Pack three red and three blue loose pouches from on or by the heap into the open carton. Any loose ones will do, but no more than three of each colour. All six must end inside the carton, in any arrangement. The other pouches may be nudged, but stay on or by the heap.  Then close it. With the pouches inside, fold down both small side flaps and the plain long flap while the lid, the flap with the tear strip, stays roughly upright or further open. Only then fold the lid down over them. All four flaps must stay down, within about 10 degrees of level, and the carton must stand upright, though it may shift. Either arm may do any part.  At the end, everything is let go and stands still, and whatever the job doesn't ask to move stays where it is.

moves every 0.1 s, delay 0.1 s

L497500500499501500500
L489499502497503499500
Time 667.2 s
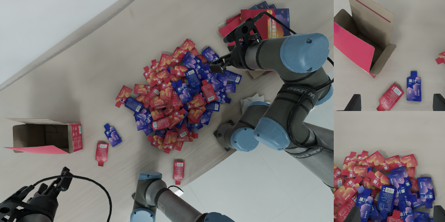C588 R547650308471589536578500562088 L403646201471587539580499560088

L476499504494507498500
L463500507491510497500
L451505510488513497500
L442510515486516497500
L435518520485518496500
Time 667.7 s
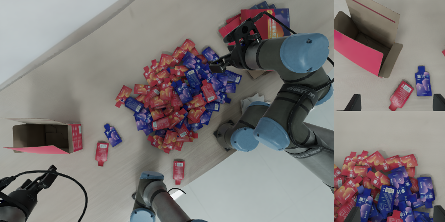C588 R547650308471589536578500562088 L386647204480593530589504546088

L432526525485520495500
L432535529485520495500
L435542532485521495500
L440547533486520495500
L448548532487518495500
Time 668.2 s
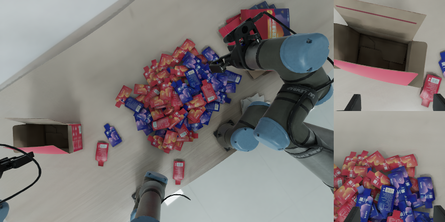C588 R547650308471589536578500562088 L356663217494599511599504515088

L459545528489515496500
L470536522492512497500
L482524514495508498500
L492510506498504499500
L498503502
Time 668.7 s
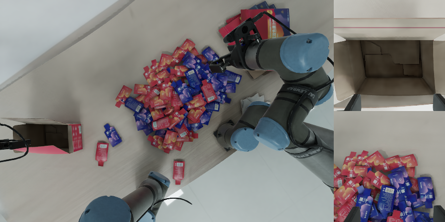C588 R547650308471589536578500562088 L344678226500600500600500498088

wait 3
R505500503500502500500 L500505499
R510500506500504500500 L500511499
R515500508500505500500 L500517498
R515500507500505500500 L499516498
R515500507500505500500 L500516497
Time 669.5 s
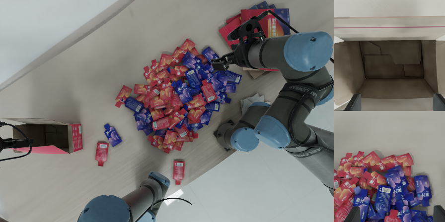C588 R552650310473589537581500558088 L344683226500600500600500497088

R515500507500505500500 L500516497
R516500507500505500500 L500516495
R515500507500505500500 L499514494
R515500506500505500500 L499511490
R515500506500505500500 L500507487
